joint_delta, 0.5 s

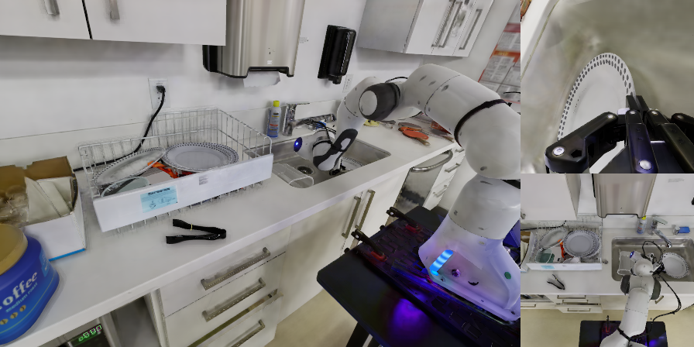R joints -15 74 -3 -69 -71 114 16, 593 -390 70, -24 -85 -46, -41 52 -74, 5. Camera -38 701 669, 66 -56 -50, -60 -79 9

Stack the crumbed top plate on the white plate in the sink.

R474525527531535500423495
